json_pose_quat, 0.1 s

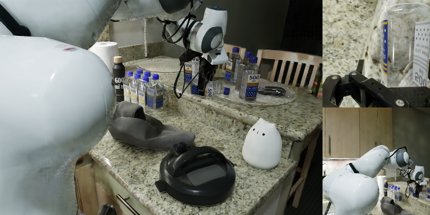R 820 118 148, 23 15 -96, 97 6 25, 89. Camera -95 -265 501, 76 51 -41, 56 -83 0
{"arm": {"position": [0.820, 0.118, 0.148], "rotation": [0.036, 0.672, 0.728, 0.136], "gripper": 0.089}}

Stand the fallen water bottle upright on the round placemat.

{"arm": {"position": [0.827, 0.109, 0.149], "rotation": [-0.031, 0.646, 0.733, 0.213], "gripper": 0.088}}
